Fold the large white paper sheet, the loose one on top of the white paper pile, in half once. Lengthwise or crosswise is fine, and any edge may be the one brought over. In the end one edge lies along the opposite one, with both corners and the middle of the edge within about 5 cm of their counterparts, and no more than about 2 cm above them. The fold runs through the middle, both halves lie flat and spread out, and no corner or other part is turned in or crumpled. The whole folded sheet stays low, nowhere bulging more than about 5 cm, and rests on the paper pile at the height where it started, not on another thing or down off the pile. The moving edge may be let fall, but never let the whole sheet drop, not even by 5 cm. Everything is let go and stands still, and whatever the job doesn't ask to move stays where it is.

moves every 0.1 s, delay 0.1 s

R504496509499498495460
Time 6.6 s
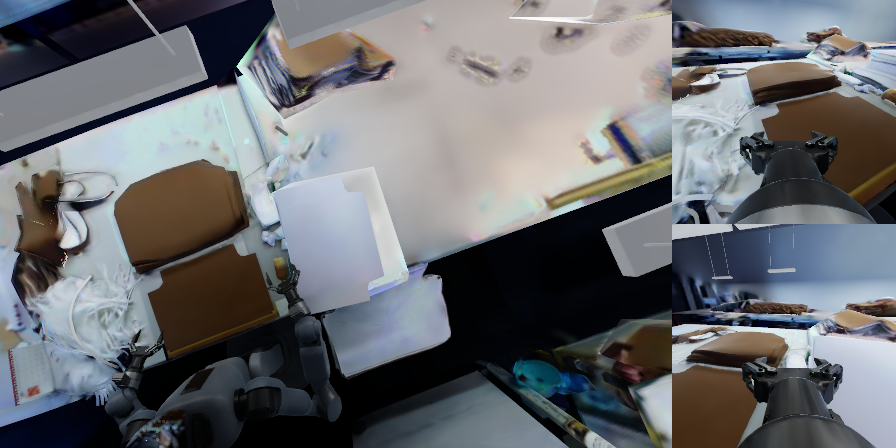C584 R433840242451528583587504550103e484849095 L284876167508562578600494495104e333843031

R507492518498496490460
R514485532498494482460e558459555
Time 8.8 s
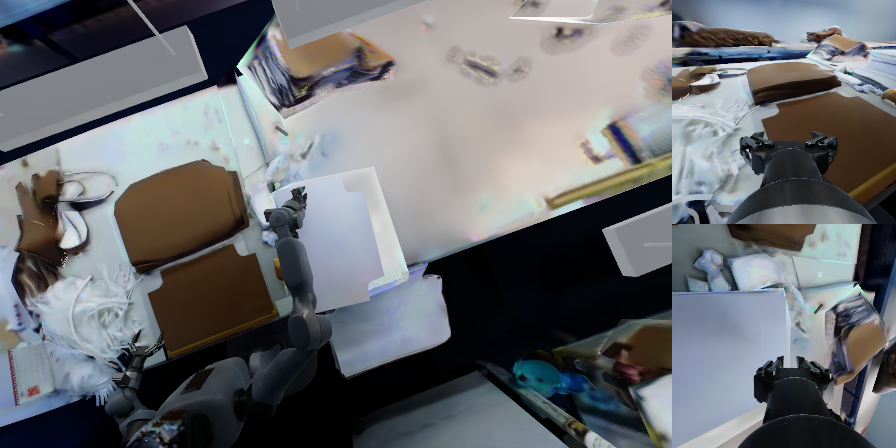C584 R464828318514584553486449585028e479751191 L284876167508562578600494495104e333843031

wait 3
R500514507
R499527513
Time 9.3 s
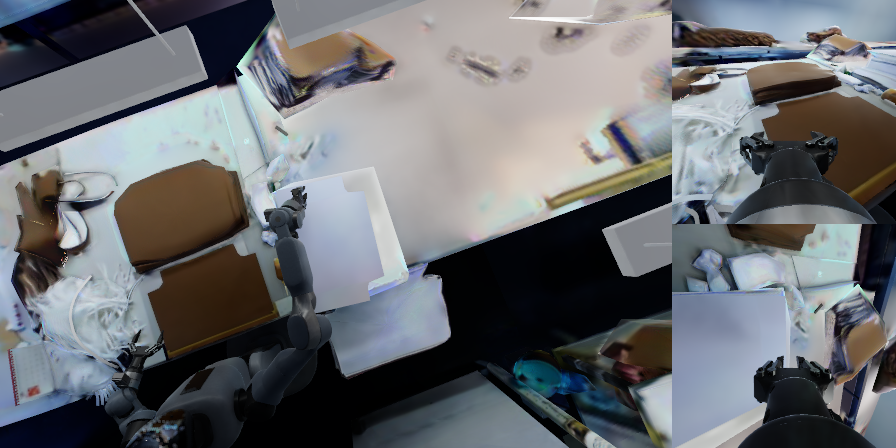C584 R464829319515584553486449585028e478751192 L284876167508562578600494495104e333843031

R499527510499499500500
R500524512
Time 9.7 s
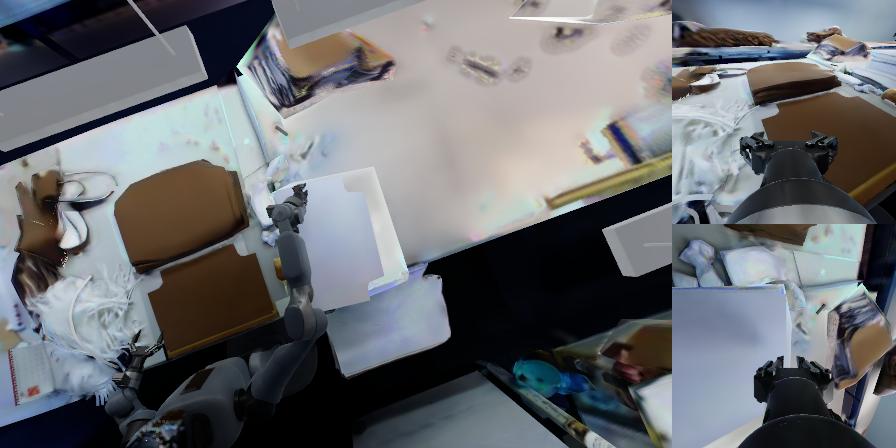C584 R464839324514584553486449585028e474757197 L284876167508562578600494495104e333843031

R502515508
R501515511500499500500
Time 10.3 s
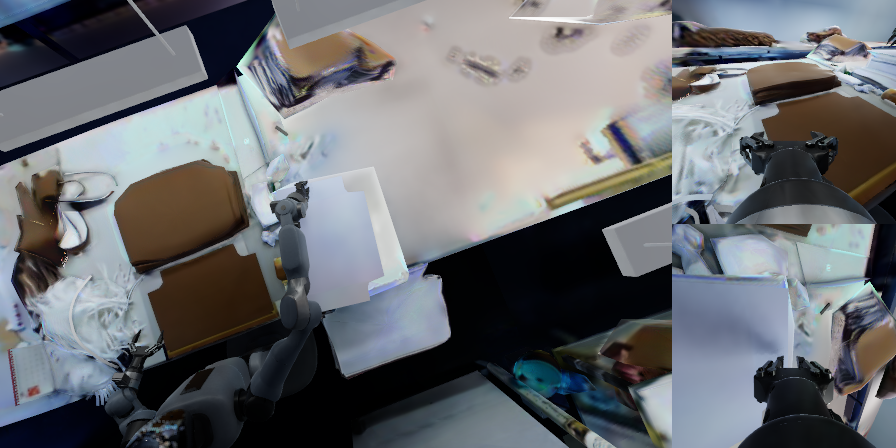C584 R465849329514584552485450585028e470763202 L284876167508562578600494495104e333843031

R501507505
R501505505
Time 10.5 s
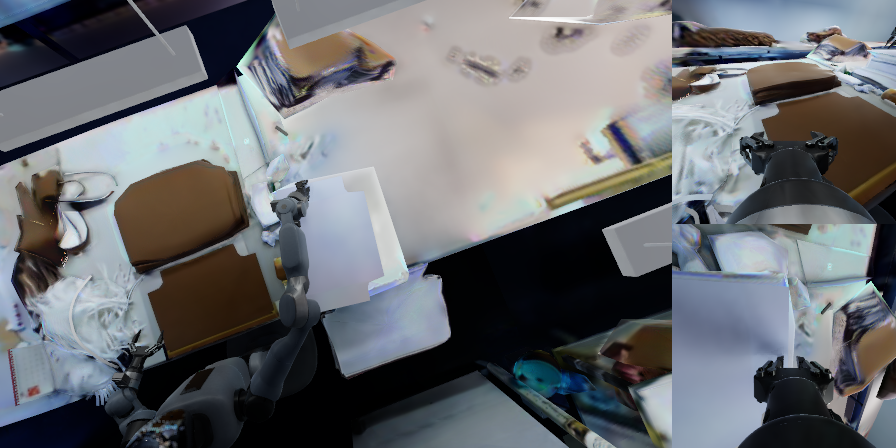C584 R465851331514584552485450585028e469764203 L284876167508562578600494495104e333843031

R500506504
R500506504
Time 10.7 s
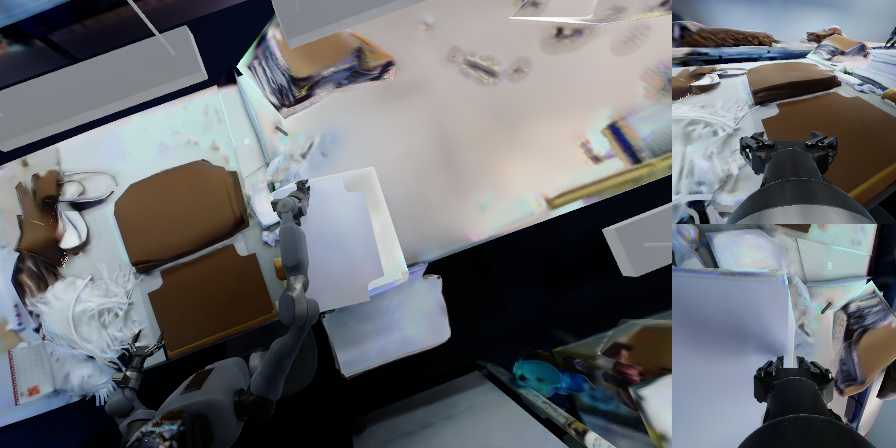C584 R465852332514584553485449585028e468765204 L284876167508562578600494495104e333843031

R500508503
R500507501
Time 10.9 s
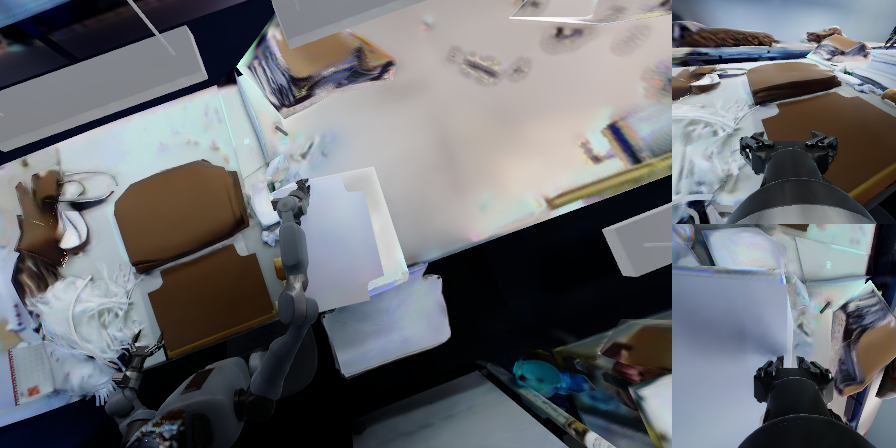C584 R465852333514583553485449585028e467766204 L284876167508562578600494495104e333843031

R500507499499500500472
R500507497499500500473
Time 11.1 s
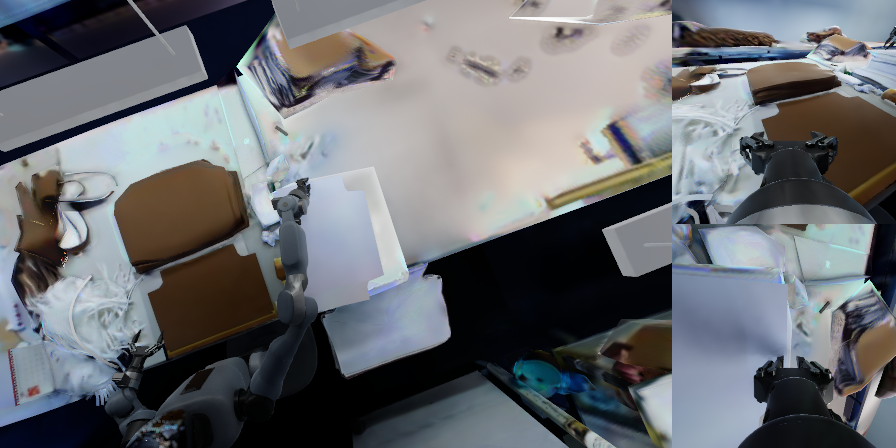C584 R465852333514583553485449584022e467767204 L284876167508562578600494495104e333843031

R499505498499499500483
R499502498499499500492
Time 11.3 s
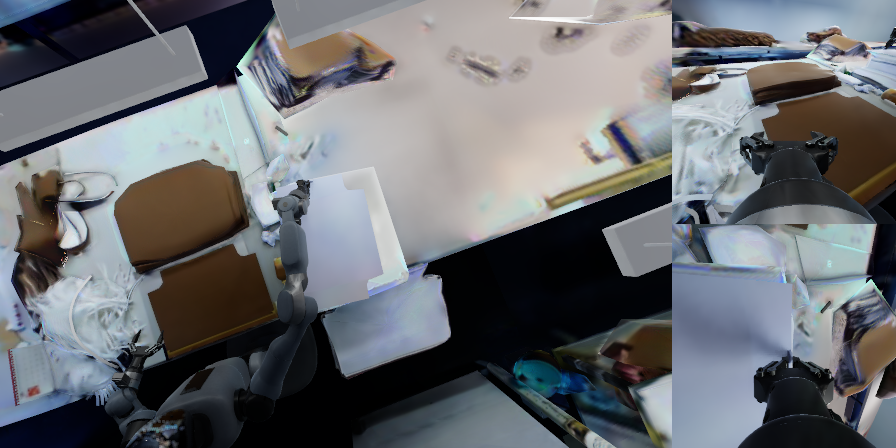C584 R465853333514584553485449585008e467767205 L284876167508562578600494495104e333843031

R500502498499500500492
R500502498499500500492
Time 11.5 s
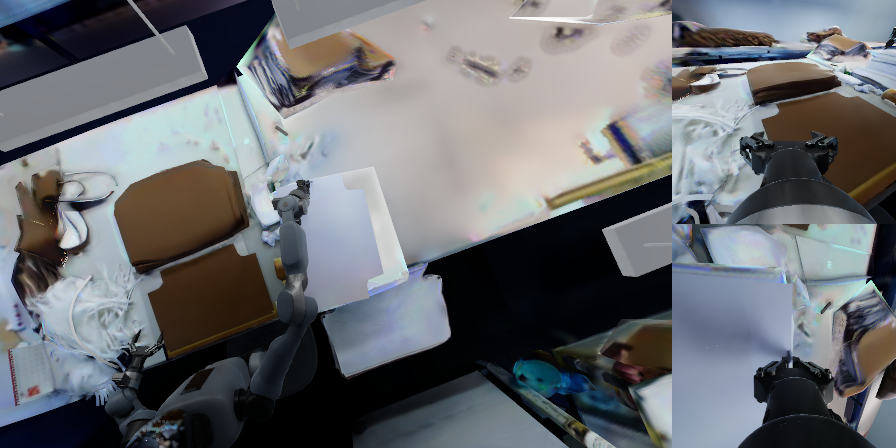C584 R465853333514584553485449585008e467767205 L284876167508562578600494495104e333843031

R500502499
hold
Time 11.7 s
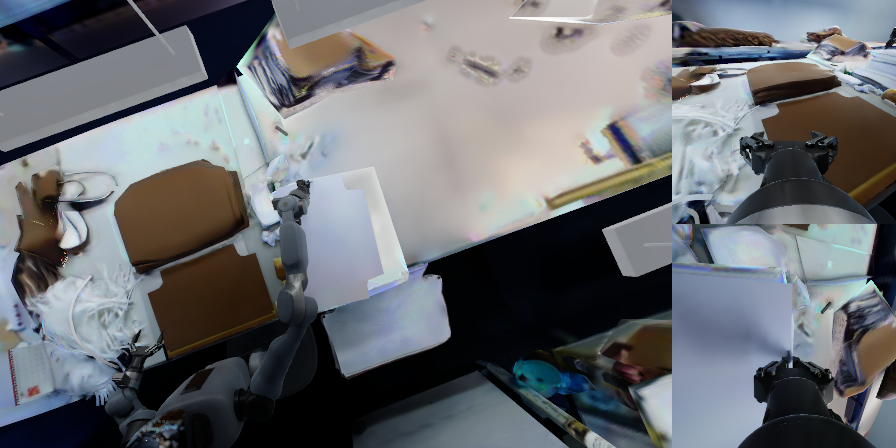C584 R465853333514584553485449585008e466767205 L284876167508562578600494495104e333843031

hold
hold
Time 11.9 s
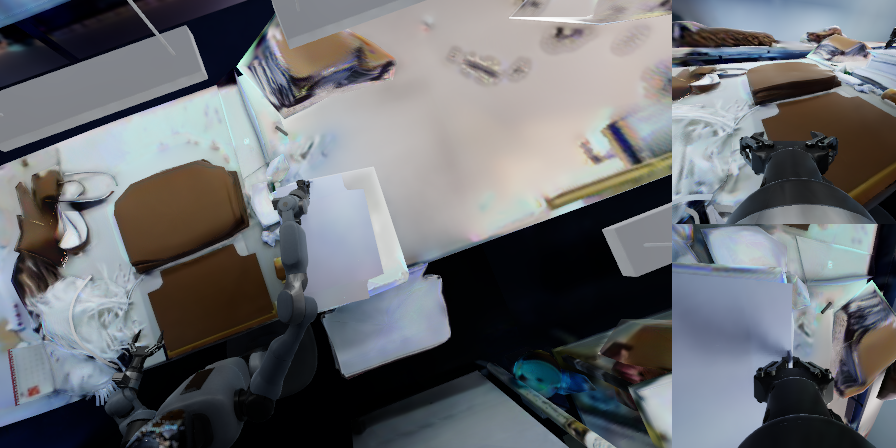C584 R465853333514584553485449585008e467767205 L284876167508562578600494495104e333843031

R499493499502500501492
R499484499505500501492
R499467498508500502492
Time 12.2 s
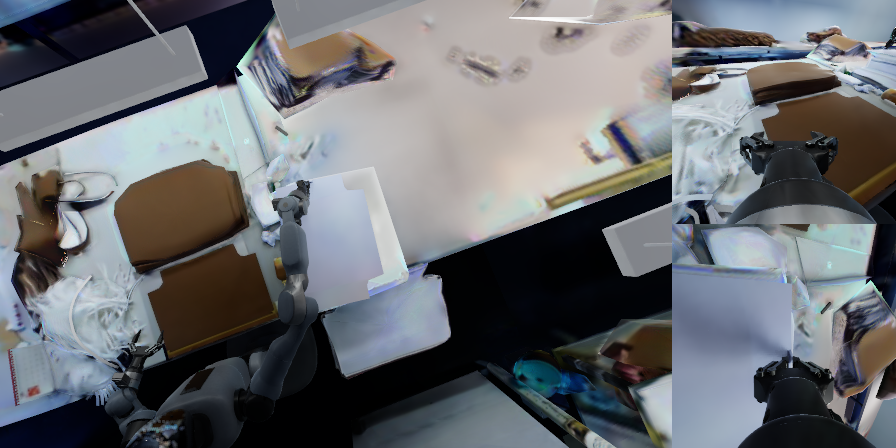C584 R465852332514583554485448584008e468766203 L284876167508562578600494495104e333843031

R499454499510500503492
R500443493512500503492
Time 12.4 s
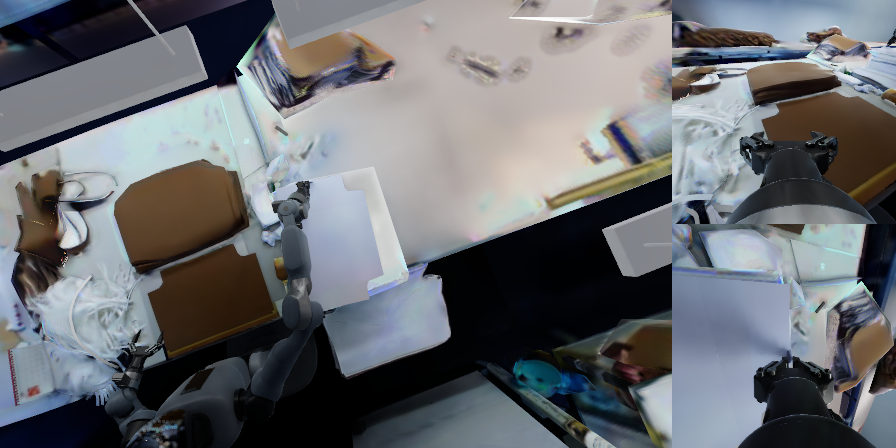C584 R466846332513580558486443581008e473763200 L284876167508562578600494495104e333843031

R501439485514499503492
R500438477514499503492
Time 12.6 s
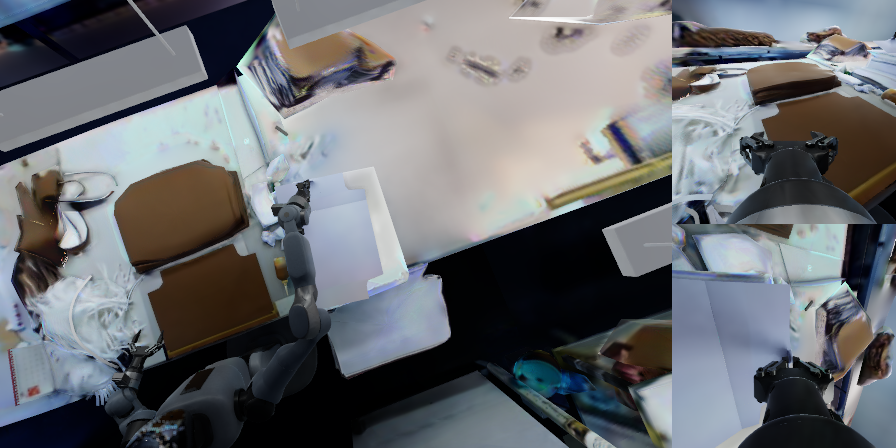C584 R467835330512575565487436576008e480758194 L284876167508562578600494495104e333843031

R500440472513499503492
R500443467513498504492
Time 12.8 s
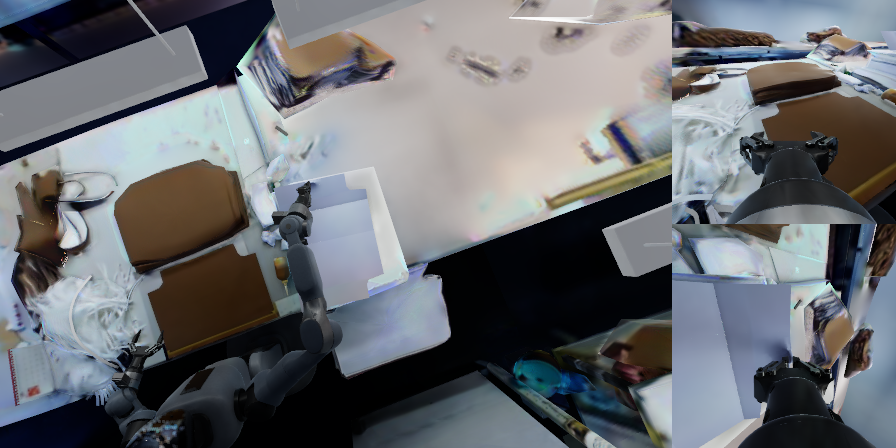C584 R468823324511569571489429570009e489755184 L284876167508562578600494495104e333843031

R503446464513499504492
R504451458512499503492
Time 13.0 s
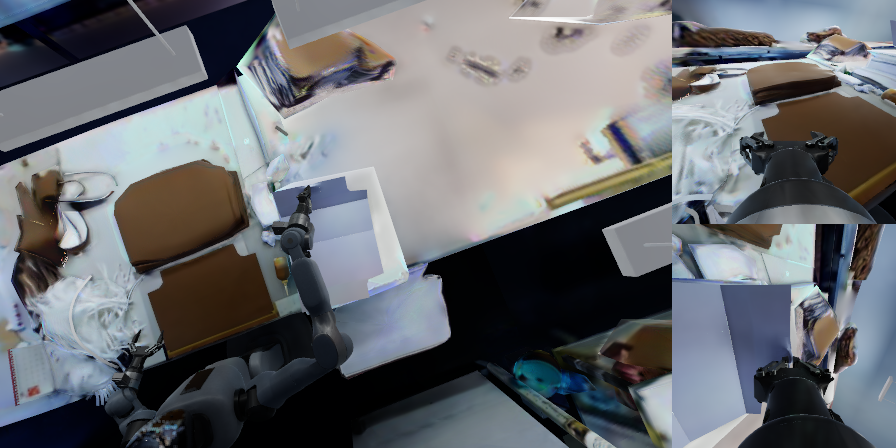C584 R470812317509563577490423563009e498756174 L284876167508562578600494495104e333843031

R503453455511499503492
R504458451511499504492
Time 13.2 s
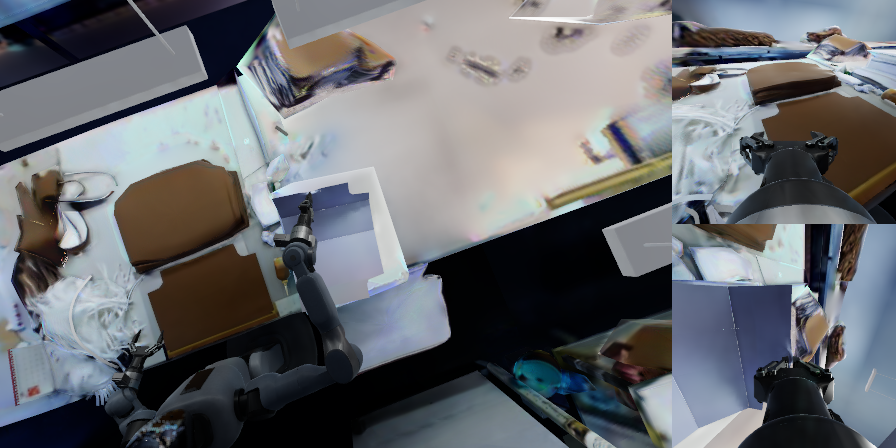C584 R472803308509557582491419558009e506761164 L284876167508562578600494495104e333843031

R505461449512499503492
R505467446512499504492
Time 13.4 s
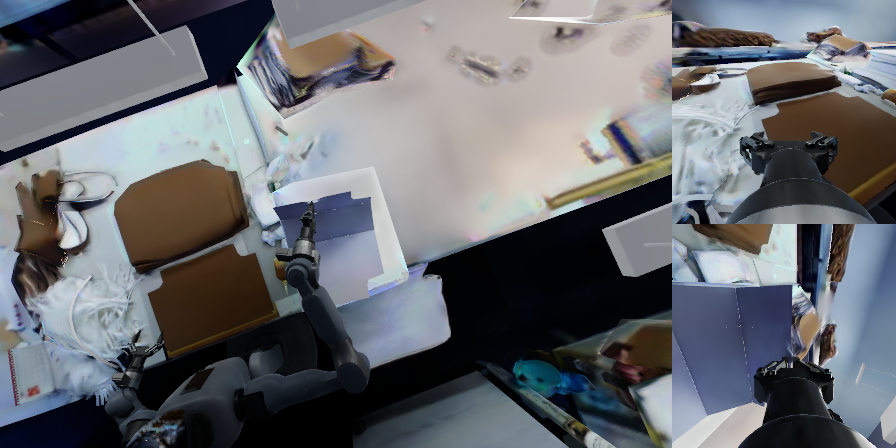C584 R475796298508552585492415552009e513774155 L284876167508562578600494495104e333843031

R504470445512498504492
R504475443513498504492
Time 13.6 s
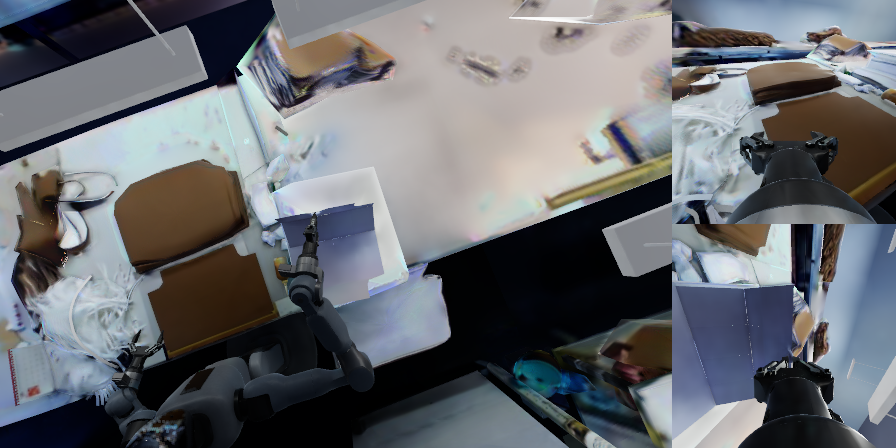C584 R477792286507546588493412547009e515796149 L284876167508562578600494495104e333843031

R508478441513499504492
R510489440511500503492
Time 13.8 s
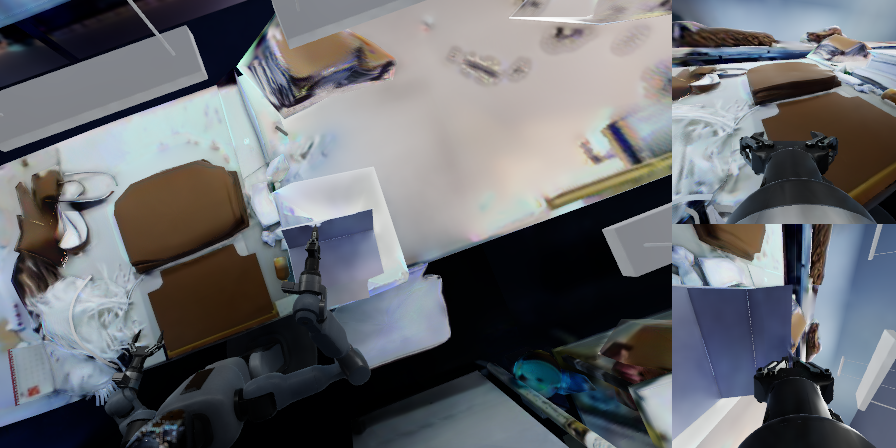C584 R478788274505539592495408539009e511818145 L284876167508562578600494495104e333843031

R513494440510500502492
R513502440508500502492
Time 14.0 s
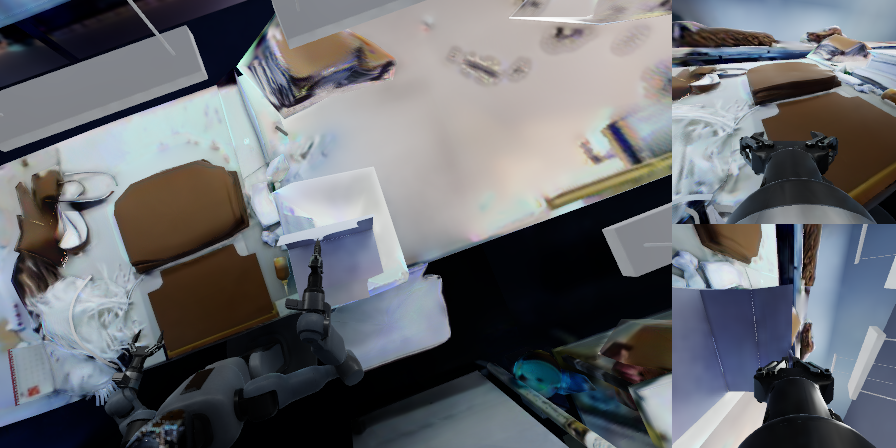C584 R481787262504533594496406533009e505832138 L284876167508562578600494495104e333843031

R514507440507501502492e468543445
R514514442505501501492e467534437
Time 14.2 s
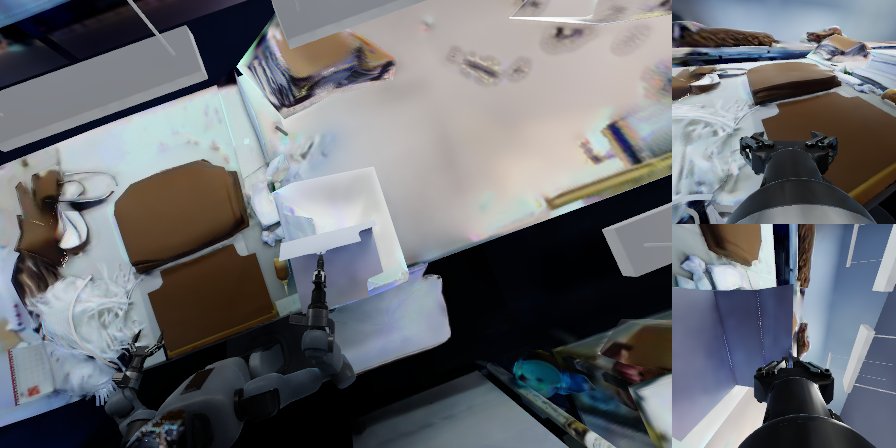C584 R483788249503528596498404528009e498844129 L284876167508562578600494495104e333843031

R516519443
R515525446500501499492
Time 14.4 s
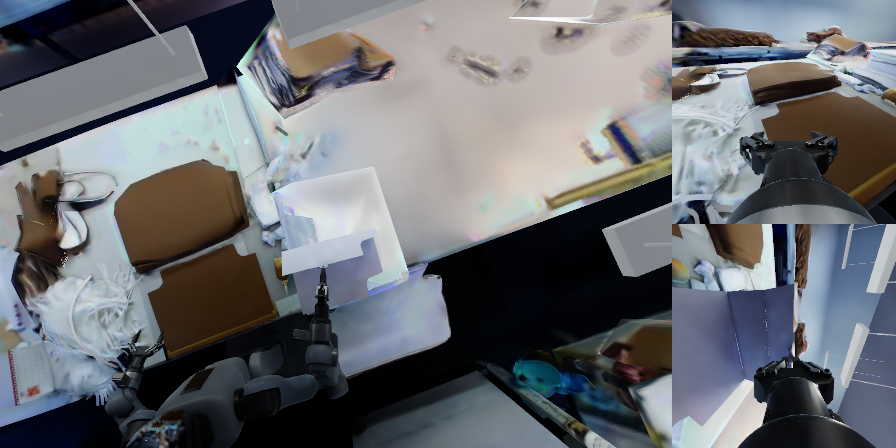C584 R485792237503526596498404526009e490851117 L284876167508562578600494495104e333843031

R514529449498502499492e455514435
R514535453496502499492e456502429
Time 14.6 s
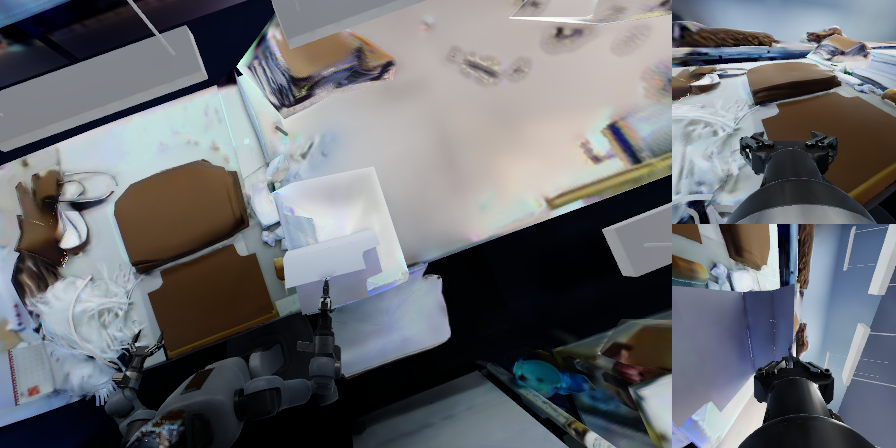C584 R488798226503527596497404527009e480856106 L284876167508562578600494495104e333843031

R515541454494502498492
R513545459492502499492
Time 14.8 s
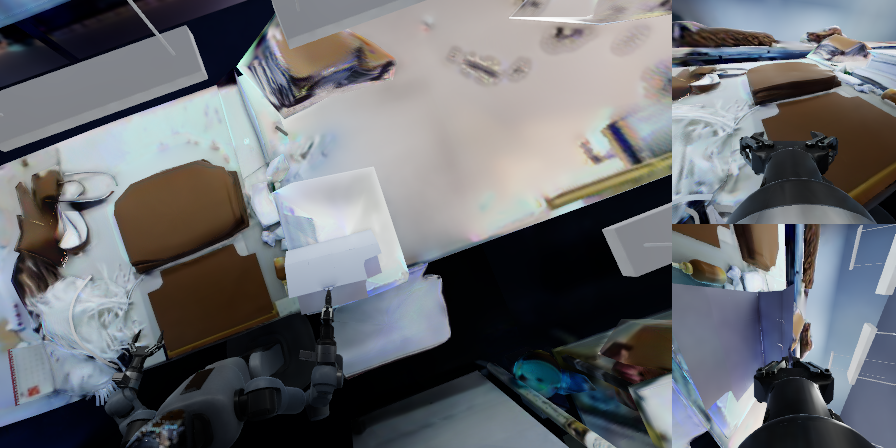C584 R490806217503531595496405531009e471857092 L284876167508562578600494495104e333843031

R512547464491501498492e456490452
R510551469490501498492e464483455
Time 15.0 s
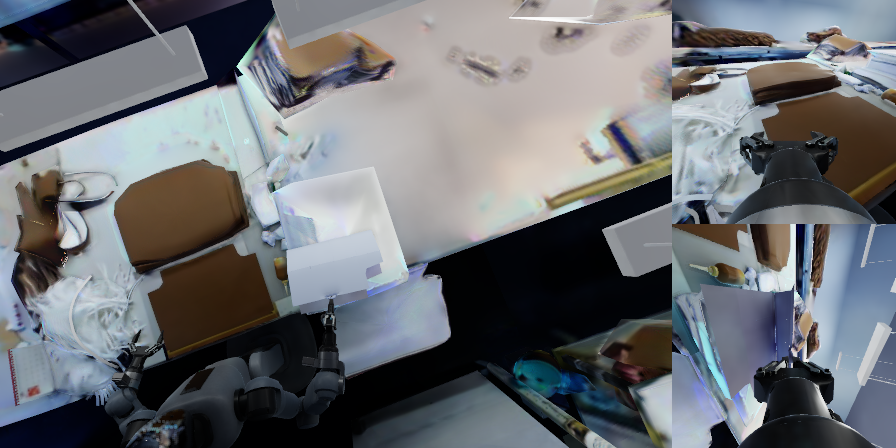C584 R492816209504537593495407537009e461856083 L284876167508562578600494495104e333843031

R510557471487502498492
R506552480488501498492
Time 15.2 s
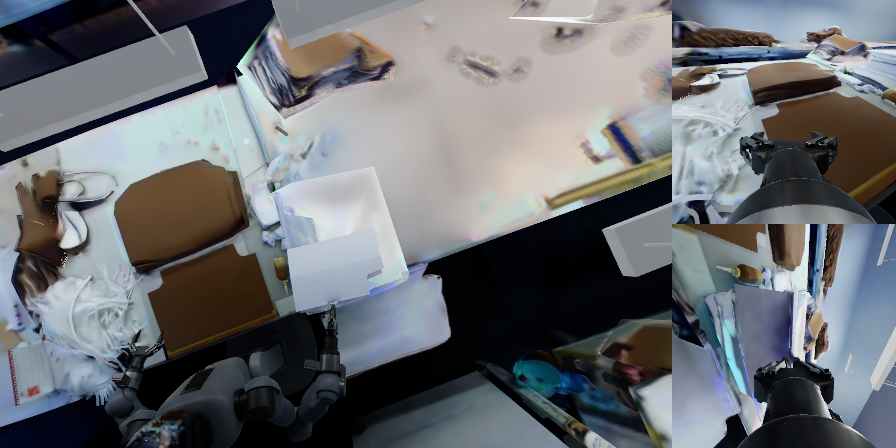C584 R493828203506545589493411545009e454853074 L284876167508562578600494495104e333843031

R505546486489500498492e490485479
R503537492490500499492e501480479
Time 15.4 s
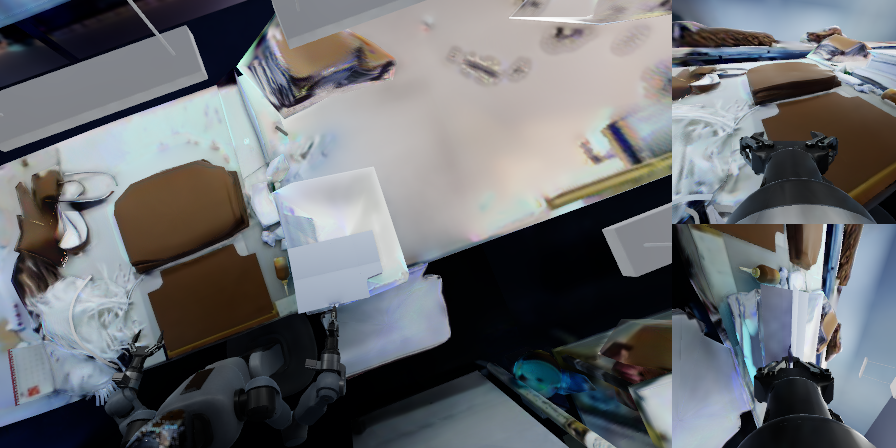C584 R494838199507552585491415553009e450851070 L284876167508562578600494495104e333843031

R502531493491500499492
R502520497495500499492
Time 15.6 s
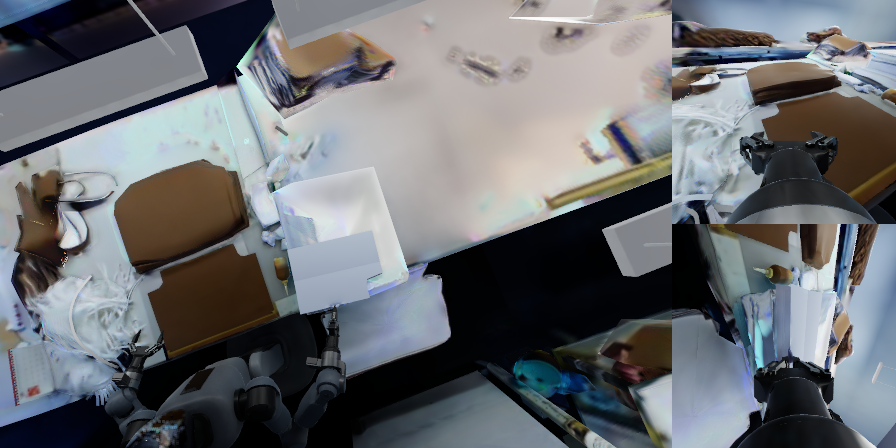C584 R495846197507559581490420559009e450848067 L284876167508562578600494495104e333843031

R502514499496500499492e507485488
R502507500e507485488
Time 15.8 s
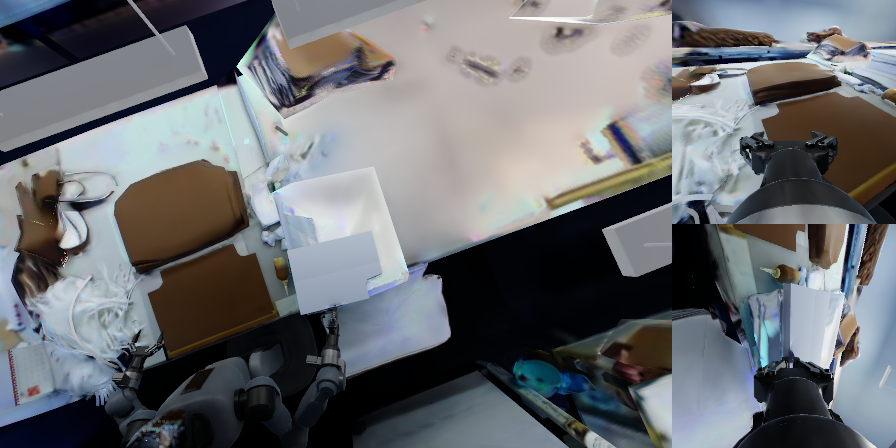C584 R495850197508561579490422562009e450846066 L284876167508562578600494495104e333843031

R501502500
R502499501
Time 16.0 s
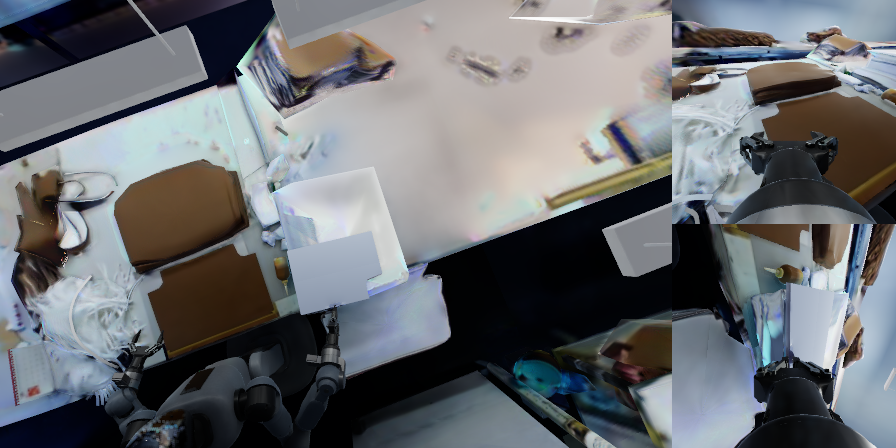C584 R495851196508563577489423563009e452844063 L284876167508562578600494495104e333843031

R502499501
R502499501
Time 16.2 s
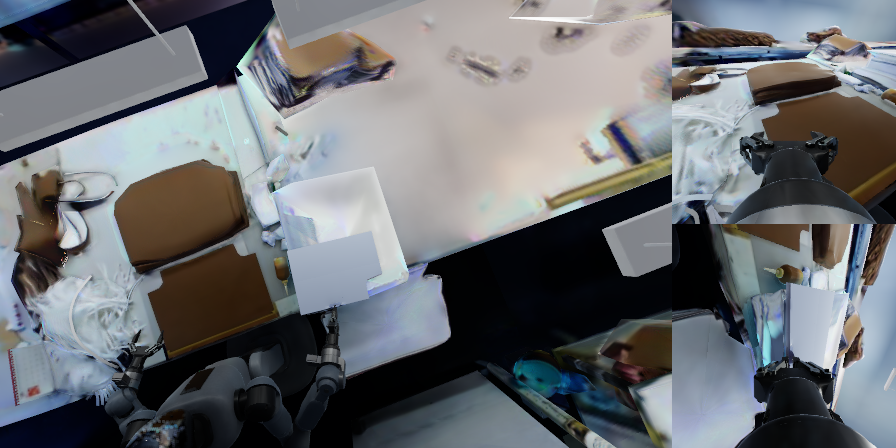C584 R495851196508563577489423563009e452843063 L284876167508562578600494495104e333843031

R502499501
R502499501
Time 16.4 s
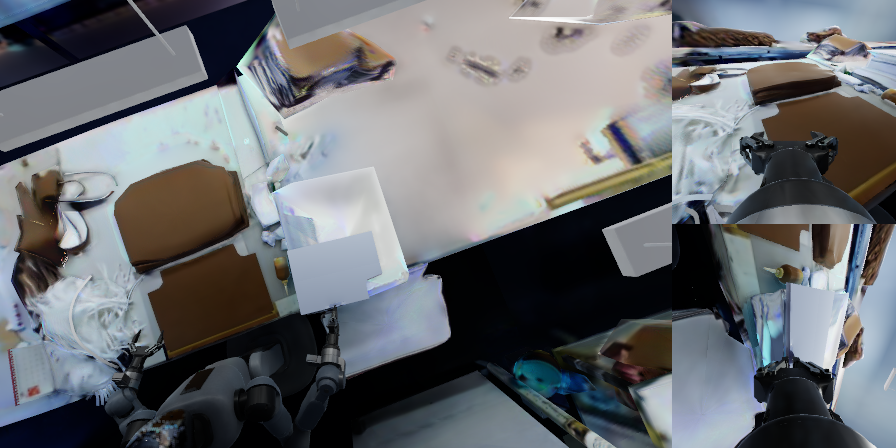C584 R495851196508563577489423563009e452843063 L284876167508562578600494495104e333843031

hold
hold
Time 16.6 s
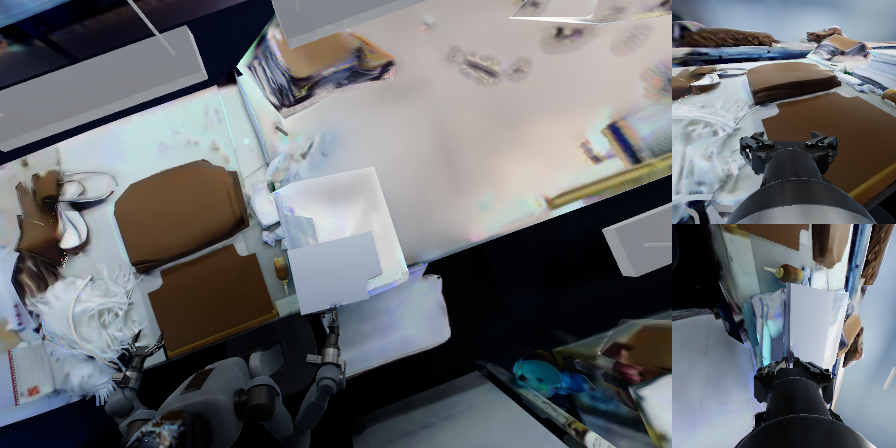C584 R495851196508563577489423563009e452843063 L284876167508562578600494495104e333843031

hold
hold
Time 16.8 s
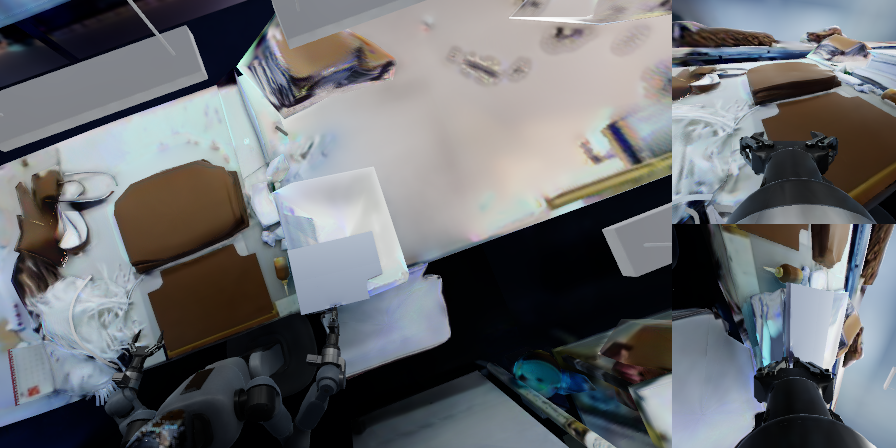C584 R495851197508563578489423563009e452844063 L284876167508562578600494495104e333843031

hold
hold
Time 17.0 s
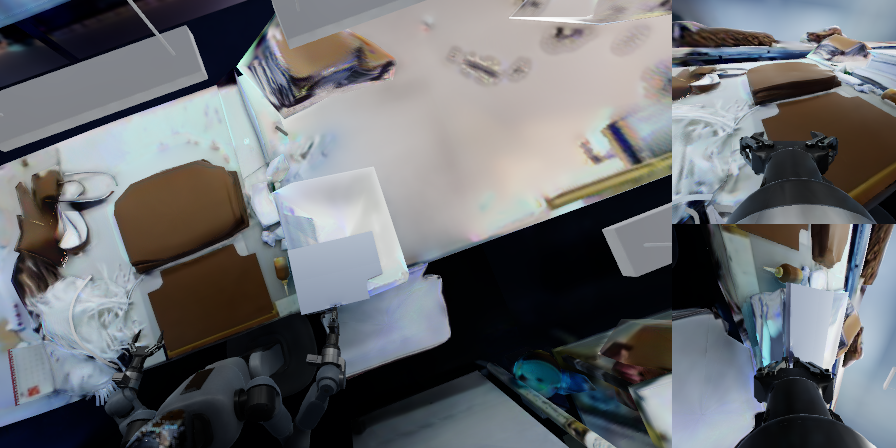C584 R495851197508563578489423563009e452844063 L284876167508562578600494495104e333843031

hold
hold
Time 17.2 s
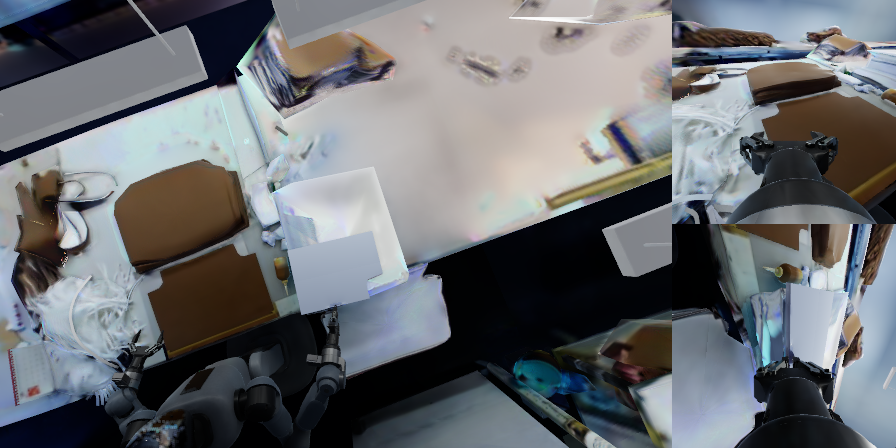C584 R495851197508562578489423563009e452844063 L284876167508562578600494495104e333843031

R500500500500500500519
R500500500500500500519
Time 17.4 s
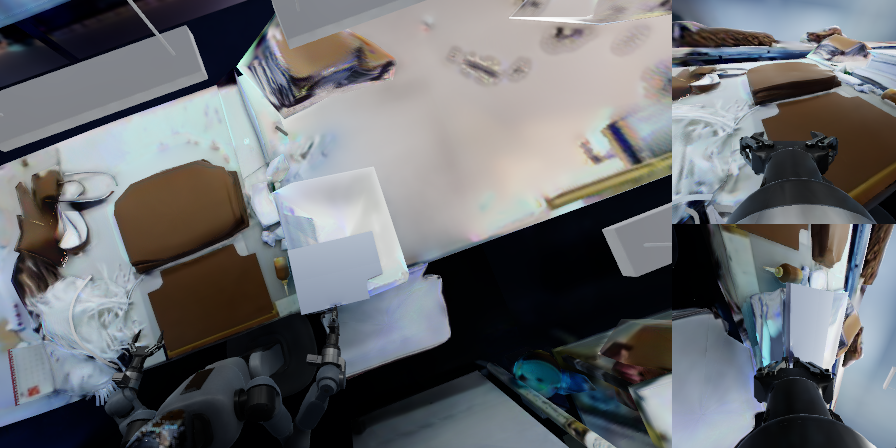C584 R495851197508562578489423563010e452844063 L284876167508562578600494495104e333843031

R500500500500500500516
R500500500500500500505
